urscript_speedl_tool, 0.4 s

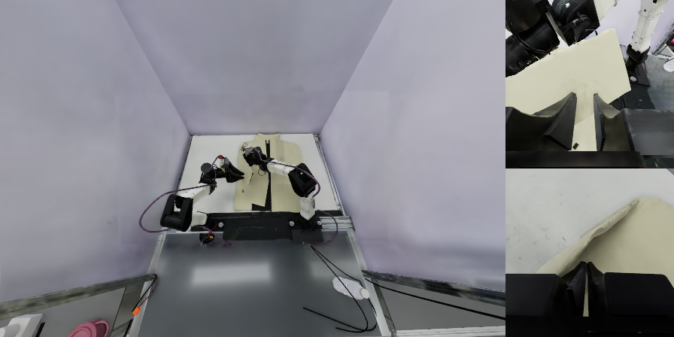R -61 845 574, -68 48 56, 63 -1 77, 0. L -69 733 392, 99 -4 10, 9 -23 -97, 22. Camera 959, -1 86 51, 100 1 0

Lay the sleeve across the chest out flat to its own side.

speedl(in_tool([0.036, -0.036, 0.044, 0.01, 0.00, 0.00]), a=5) # right
rq_move(255) # right
speedl(in_tool([0.012, 0.009, -0.121, 0.81, -0.25, 0.20]), a=5) # left
rq_move(190) # left
